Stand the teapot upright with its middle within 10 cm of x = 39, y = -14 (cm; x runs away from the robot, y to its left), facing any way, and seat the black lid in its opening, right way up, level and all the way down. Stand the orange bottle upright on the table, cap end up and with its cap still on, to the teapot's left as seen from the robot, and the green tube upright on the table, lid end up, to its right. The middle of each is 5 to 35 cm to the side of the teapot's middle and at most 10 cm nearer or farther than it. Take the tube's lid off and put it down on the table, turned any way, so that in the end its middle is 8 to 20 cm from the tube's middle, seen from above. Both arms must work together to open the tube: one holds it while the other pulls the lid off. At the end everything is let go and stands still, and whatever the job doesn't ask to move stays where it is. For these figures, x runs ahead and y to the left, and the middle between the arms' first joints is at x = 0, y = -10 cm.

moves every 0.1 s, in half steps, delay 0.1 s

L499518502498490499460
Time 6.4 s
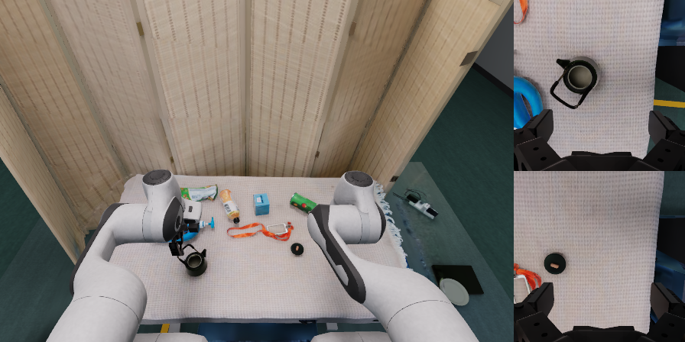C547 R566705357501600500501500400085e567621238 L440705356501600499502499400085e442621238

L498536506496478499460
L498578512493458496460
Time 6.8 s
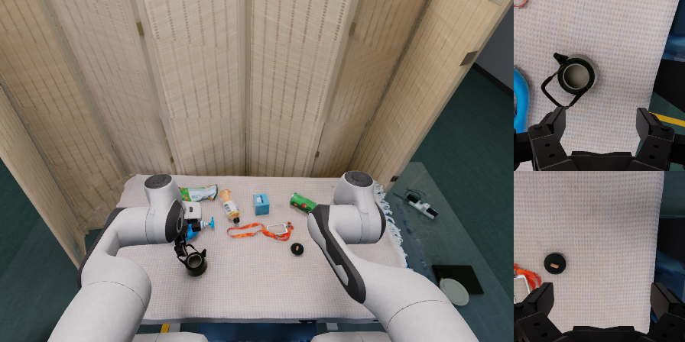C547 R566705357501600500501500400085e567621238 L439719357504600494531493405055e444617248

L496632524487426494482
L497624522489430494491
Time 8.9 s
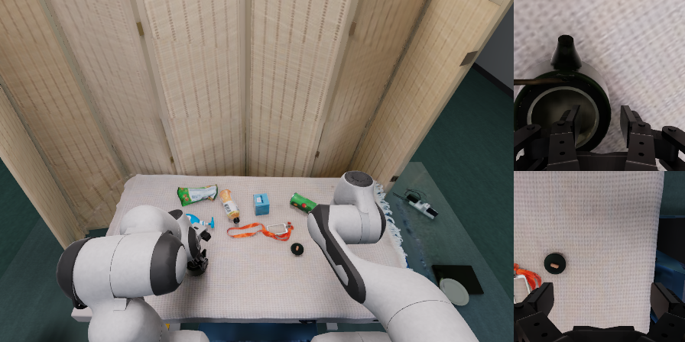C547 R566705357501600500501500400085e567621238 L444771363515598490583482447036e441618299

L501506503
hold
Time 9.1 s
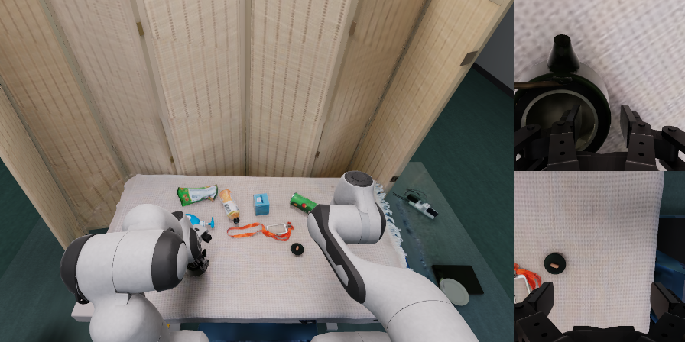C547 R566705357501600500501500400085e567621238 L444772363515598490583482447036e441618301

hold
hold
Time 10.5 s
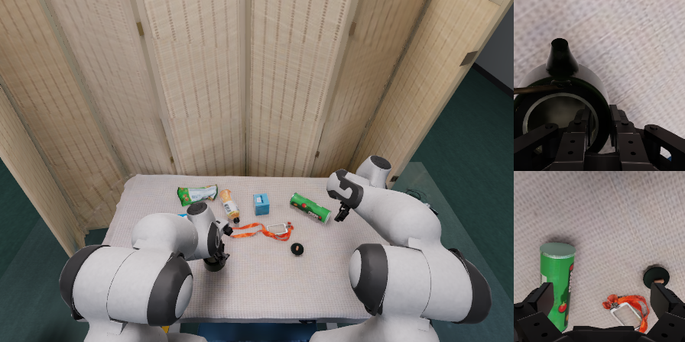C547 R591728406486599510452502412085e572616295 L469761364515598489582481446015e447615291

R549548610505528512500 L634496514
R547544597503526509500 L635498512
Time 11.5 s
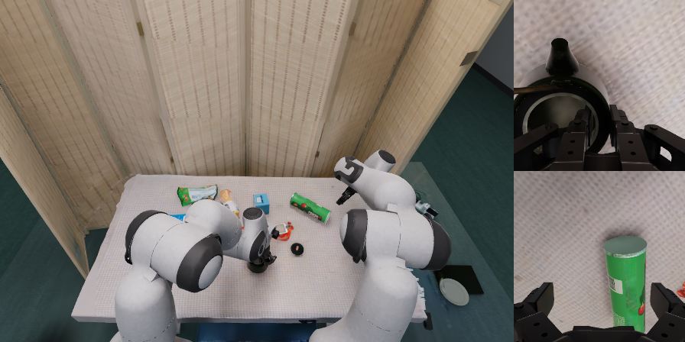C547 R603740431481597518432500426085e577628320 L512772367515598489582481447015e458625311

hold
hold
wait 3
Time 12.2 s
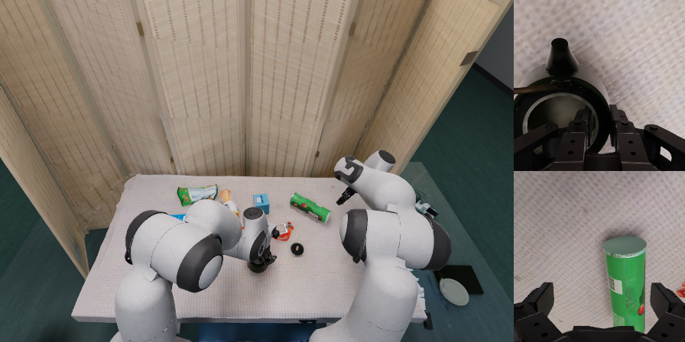C547 R603740431481597517432500426085e577628320 L512772367515598490583482447015e459625311

hold
L500500500500500500522
L500500500500500500522
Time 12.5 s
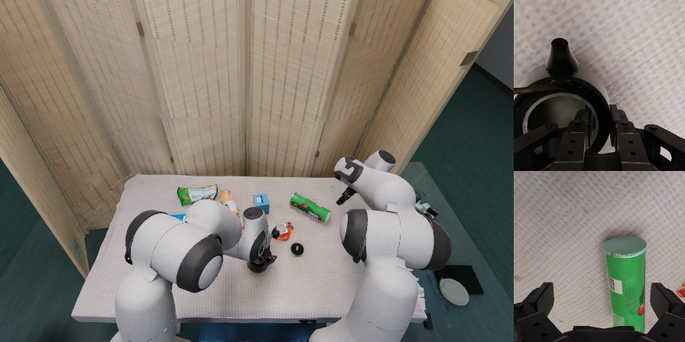C547 R603740431481597517432500426085e577628320 L512772367515598490583482447015e458625311

L500500500500500500522
L498500499500500500513
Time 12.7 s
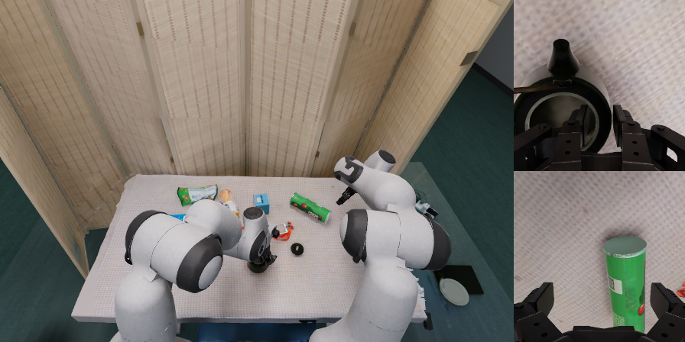C547 R603740431481597517432500426085e577628320 L512772367515598490583482447028e458625311

L496486501500500500505
L495470503
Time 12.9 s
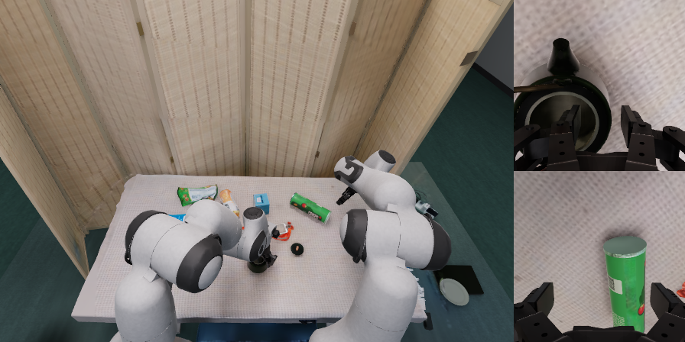C547 R603740431481597517432500426085e577628320 L512771367515598490583482447037e458624310

L491430508
L493406510500498500500
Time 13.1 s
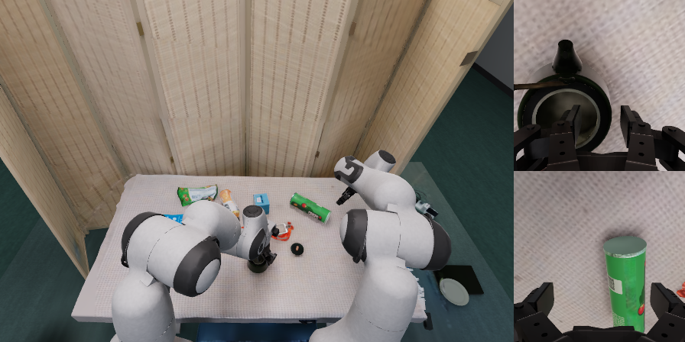C547 R603740431481597517432500426085e577628320 L511765368515598490583482447037e457622305

L542428526503488505500
L595470539505478512500
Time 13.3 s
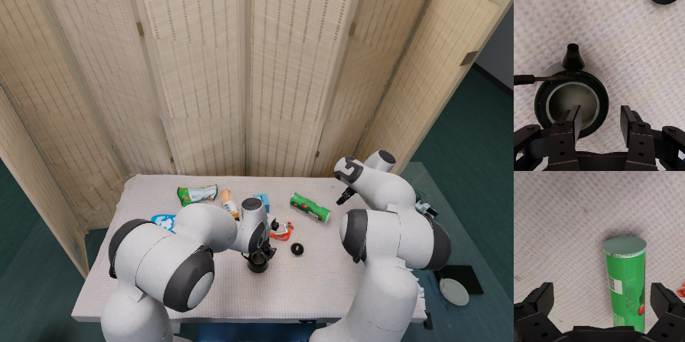C547 R603740431481597517432500426085e577628320 L512757370515599491584483448037e456620302

L635510550505474516500
L627510555505474516500
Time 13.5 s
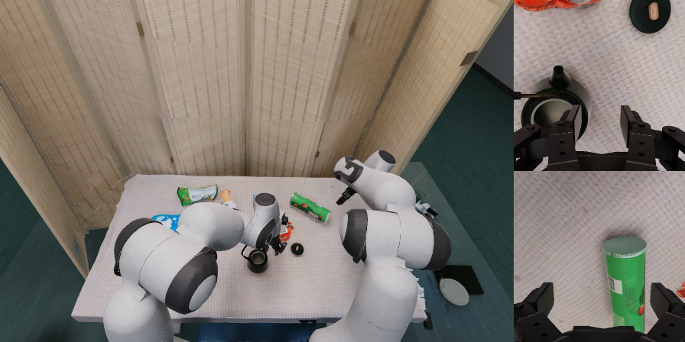C547 R603740431481597517432500426085e577628320 L524755373511599494589488456037e459621304

L601498558506476514500
L594496547505478512500
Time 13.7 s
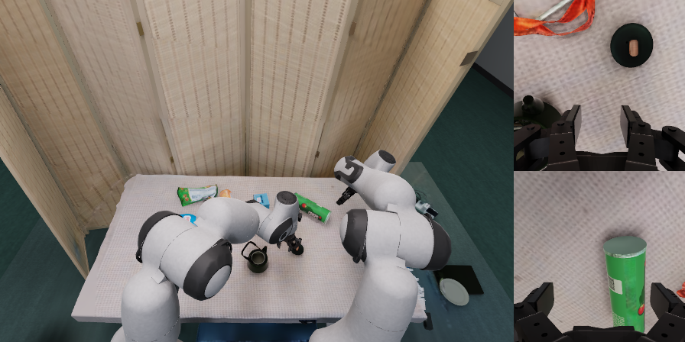C547 R603740431481597517432500426085e577628320 L536756379506600497593493464037e465626310

L570504531503484509500
L549504524502490507500
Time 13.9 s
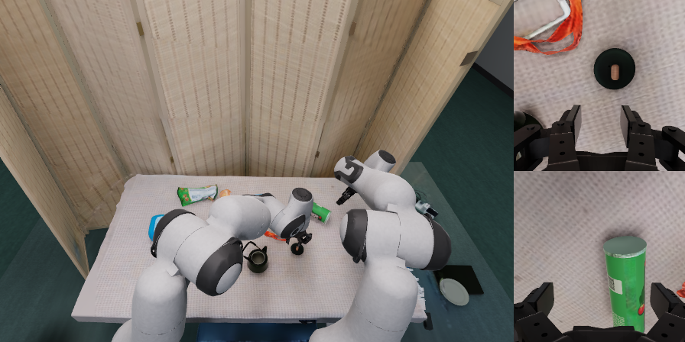C547 R603740431481597517432500426085e577628320 L545755382502600499596497471037e470630314

L517502514501496504500
L504502508
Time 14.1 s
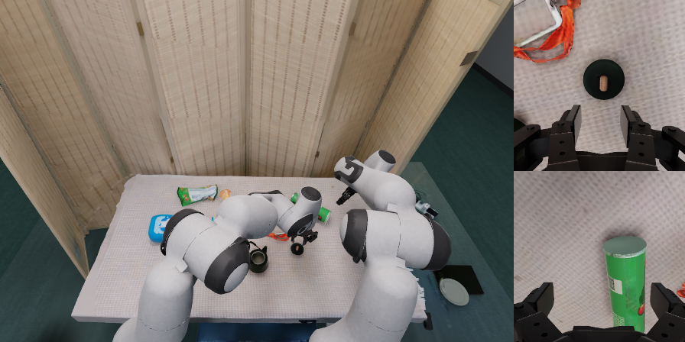C547 R603740431481597517432500426085e577628320 L549756384500600500597500474037e473633315

L497504501
hold
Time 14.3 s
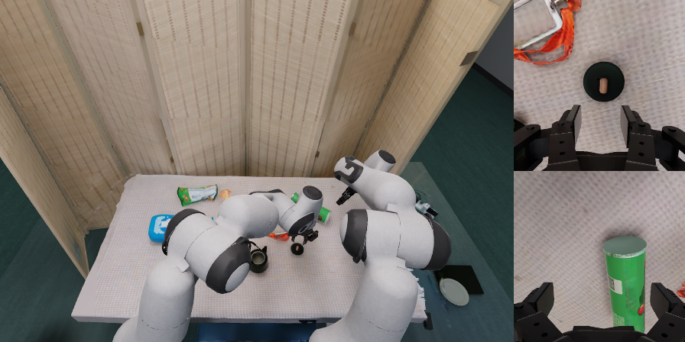C547 R603740431481597517432500426085e577628320 L549756385500600500597500474037e474633316

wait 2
L503516505501500498491
L504532508501500498491
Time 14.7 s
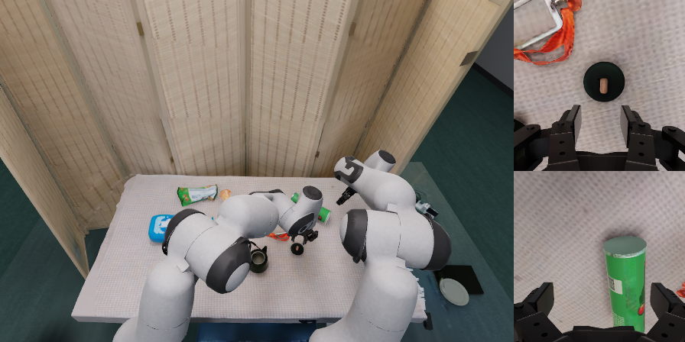C547 R603740431481597517432500426085e577628320 L549756385500600500597500474034e474634316

L506560513500502500494
L508578513
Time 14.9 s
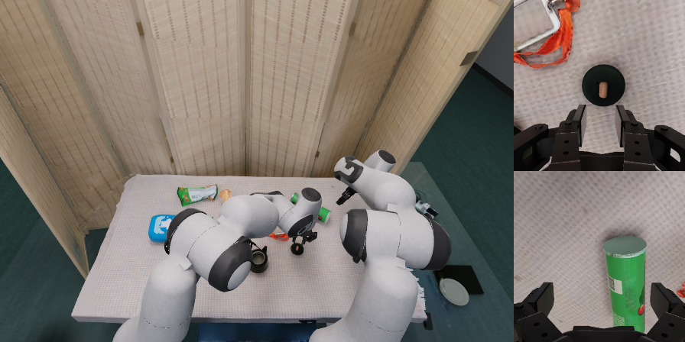C547 R603740431481597517432500426085e577628320 L550760385500600500597500474028e475635318

L509570511
L504554506
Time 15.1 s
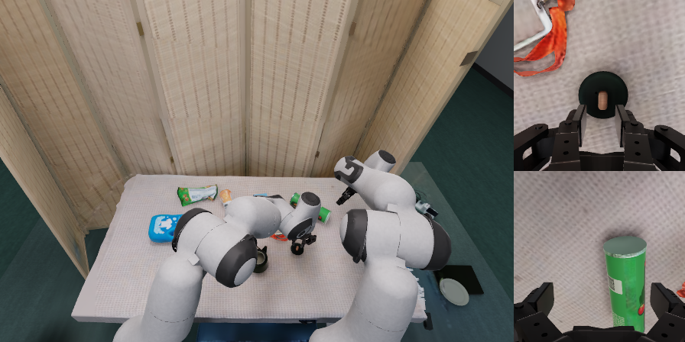C547 R603740431481597517432500426085e577628320 L551771386500600500596500473028e478640321

L499526504
L499518502
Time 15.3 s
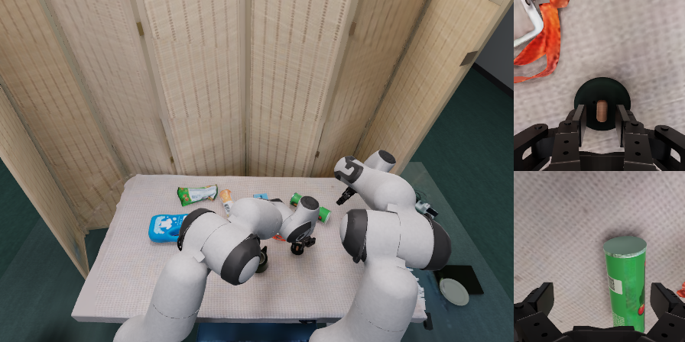C547 R603740431481597517432500426085e577628320 L550773387500600500596500473028e479642323

L501510503
L501504503
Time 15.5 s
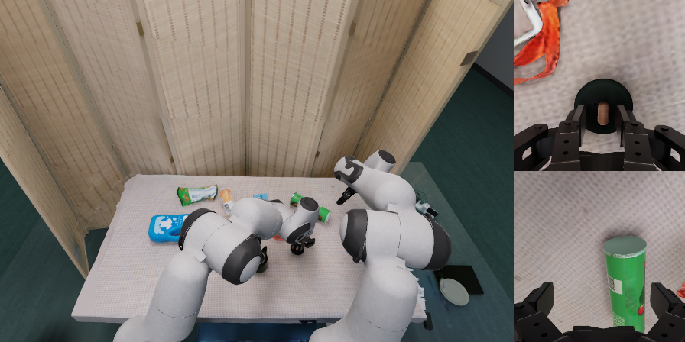C547 R603740431481597517432500426085e577628320 L550775387500600500596500473028e480643323

hold
hold
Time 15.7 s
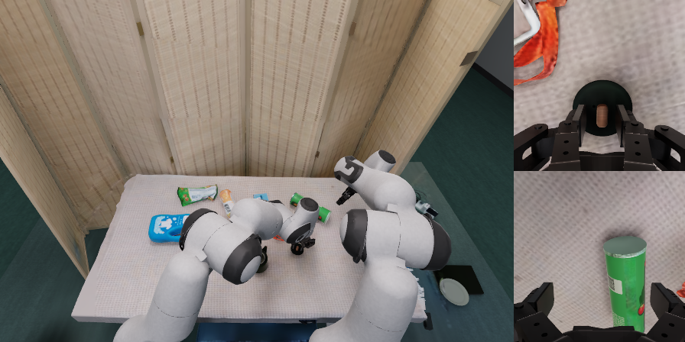C547 R603740431481597517432500426085e577628320 L551775387500600500596500473028e480643323

hold
hold
L500498500500500500472
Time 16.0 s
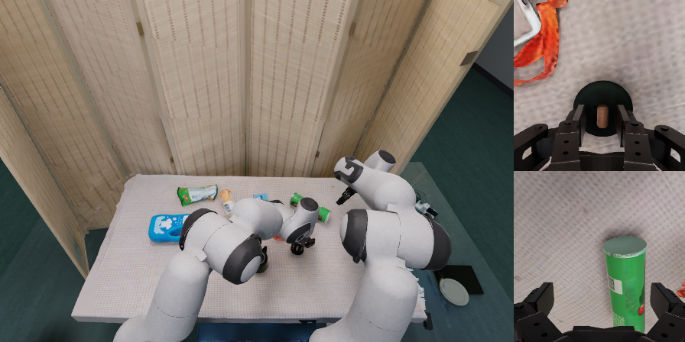C547 R603740431481597517432500426085e577628320 L551775387500600500596500473028e480643323

L500498500500500500472
L500500500500500500475
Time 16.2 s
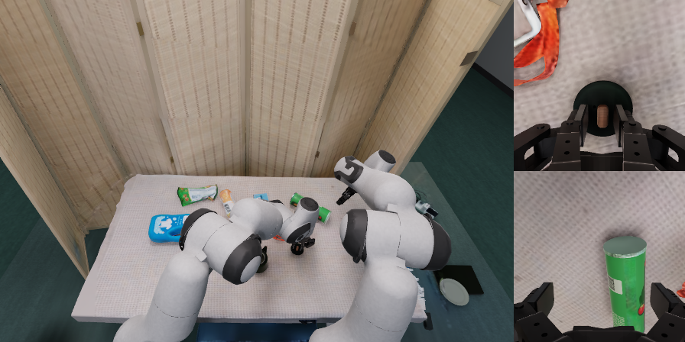C547 R603740431481597517432500426085e577628320 L551775387500600500596500473020e480643323

L501500498500500500484
L495484496500500500490
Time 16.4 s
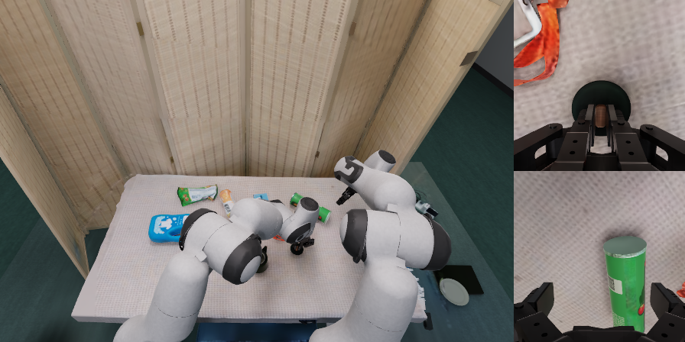C547 R603740431481597517432500426085e577628320 L550775387500600500596500473010e480643323

L487468494500500500490
L464432482500500500490
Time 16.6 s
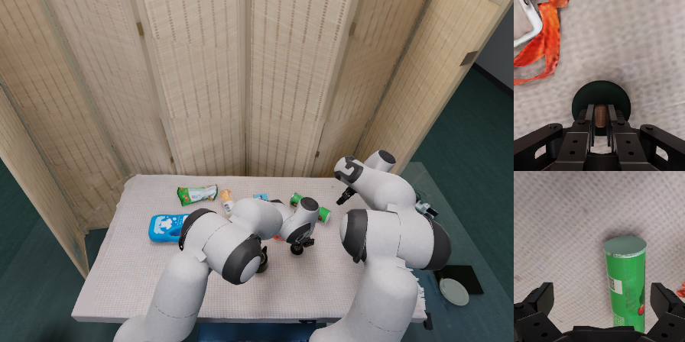C547 R603740431481597517432500426085e577628320 L550772387500600500596501473010e479641322

L445412474
L413414457
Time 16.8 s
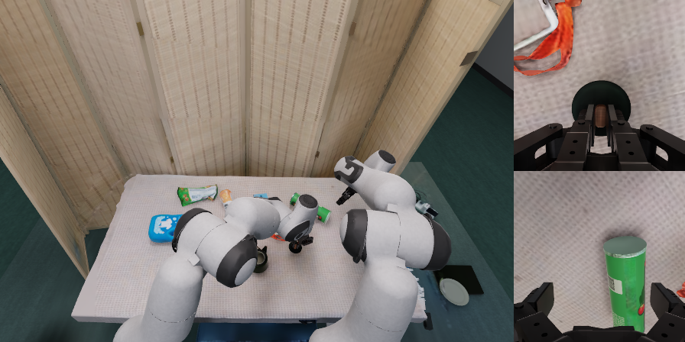C547 R603740431481597517432500426085e577628320 L546766385499600501596501473010e476637318

L395430447
R482504503500496500500 L379460438
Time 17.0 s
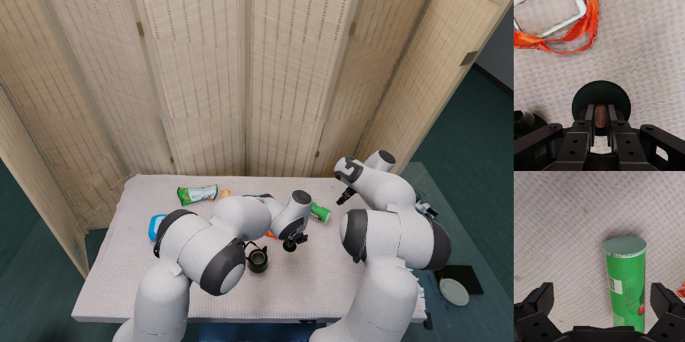C547 R603740431481597517432500426085e577628320 L537757381499600500596501473010e469628311

R462510507500494500500 L379472440
R429518513500488500500 L386488444
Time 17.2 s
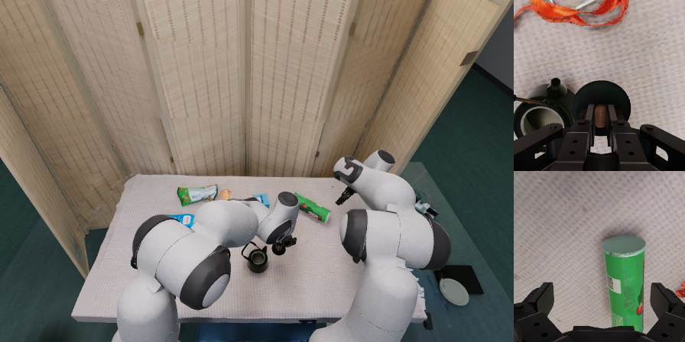C547 R601740432481597517434500425085e576628320 L524753375499600500596501473010e462622303

R413524516500484500500 L396496450
R424522515500486500500 L427504464
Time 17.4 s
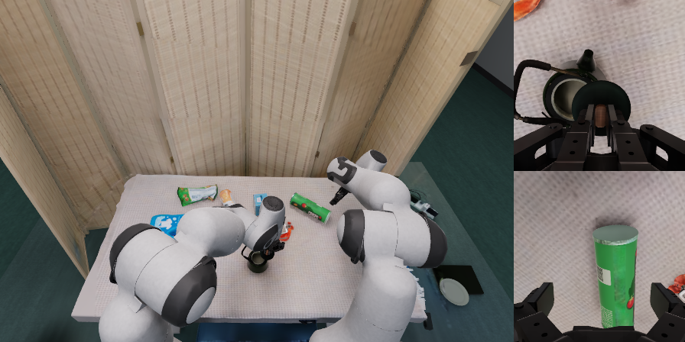C547 R593742433480597516437500422085e575629321 L512752369499600500596501473010e457618295

R450516511500492500500 L451506476
R484506505 L482504492
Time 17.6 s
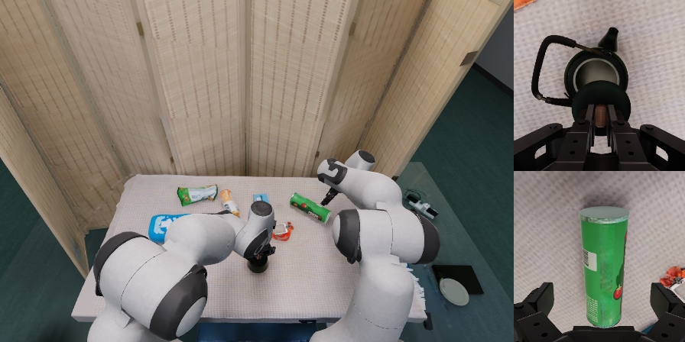C547 R585744434479597515441500419085e573629322 L505752366499600500596501473010e454616291

R497502503 L494500498
hold
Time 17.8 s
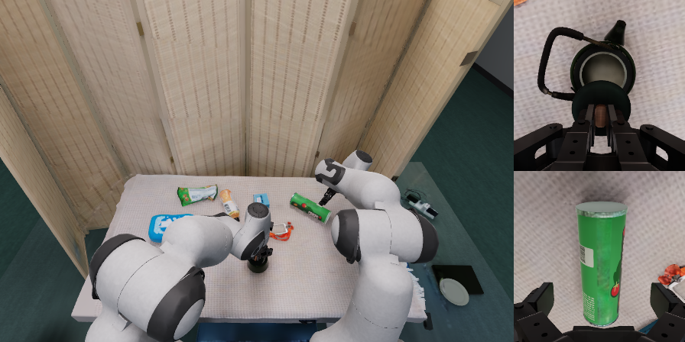C547 R583745434479597515442500419085e572630323 L503753365499600500596501473010e453616290

hold
hold
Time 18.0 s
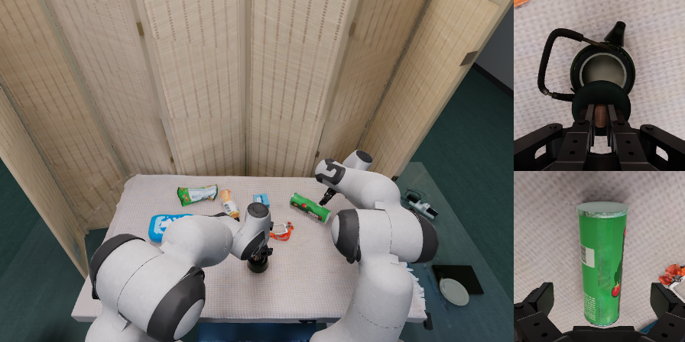C547 R584745434479597515442500419085e572630323 L503753365500600500596500473010e453616290

hold
hold
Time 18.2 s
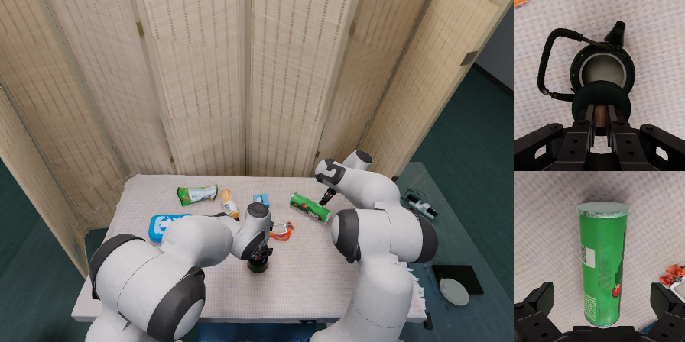C547 R584745435479597515442500419085e573630323 L503753365500600500596500473010e453616290

hold
hold
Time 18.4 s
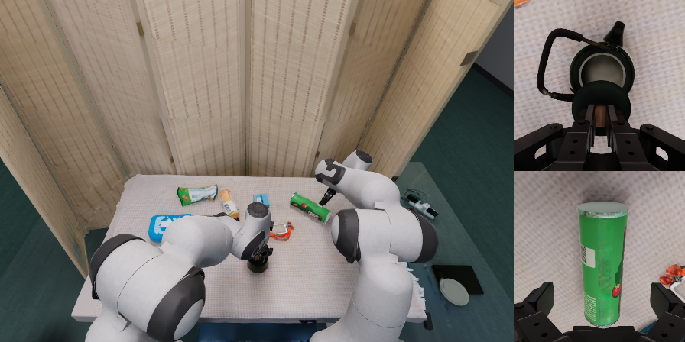C547 R584745435479597515442500419085e572630323 L503753365500600500596500473010e453616290

hold
L502506507
L504510514
L509522530
L511532539
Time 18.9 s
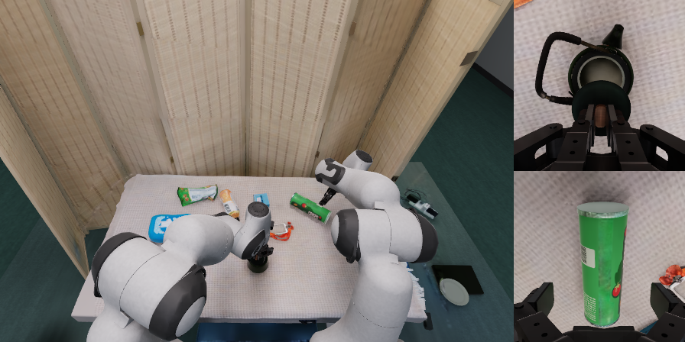C547 R584745435479597515442500419085e572630323 L504754367500600500596500473010e454617292

L507538530
L503540516
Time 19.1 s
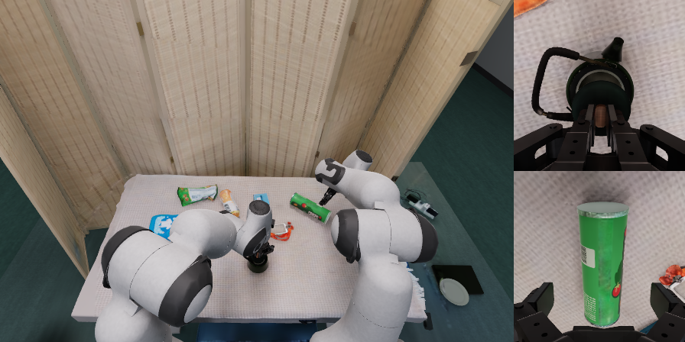C547 R584745435479597515442500419085e572630323 L505758371500600500596500473010e456619298

L501528504
L499520504
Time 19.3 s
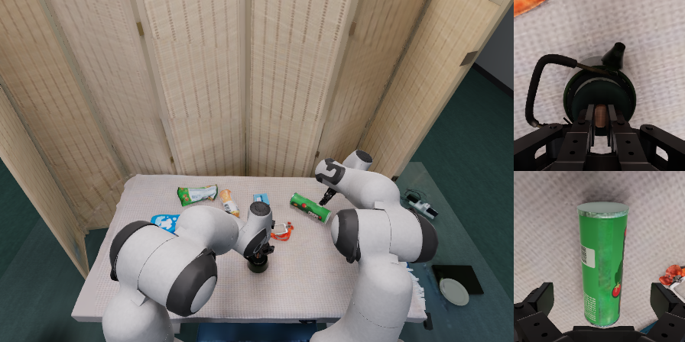C547 R584745435479597515442500419085e572630323 L505761371500600500596500473010e457620300

L499514502
L499516502
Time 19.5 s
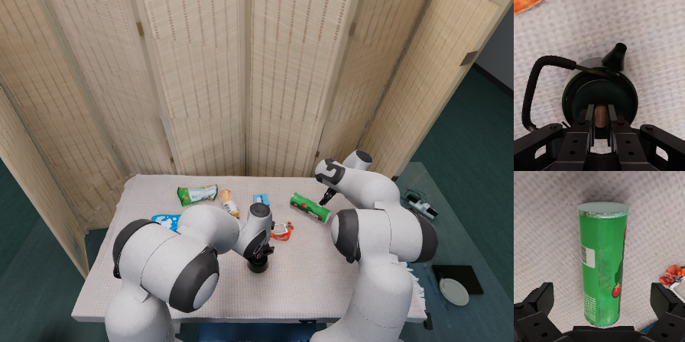C547 R584745435479597515442500419085e572630323 L505762371500600500596500473010e458620302

L499512502
L499506502
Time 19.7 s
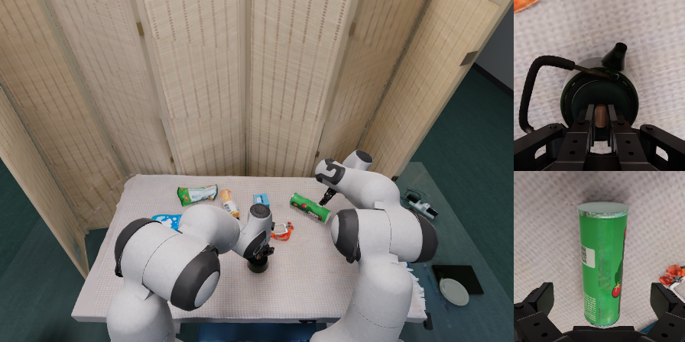C547 R584745435479597515442500419085e572630323 L505764371500600500596500473010e458621303

hold
hold
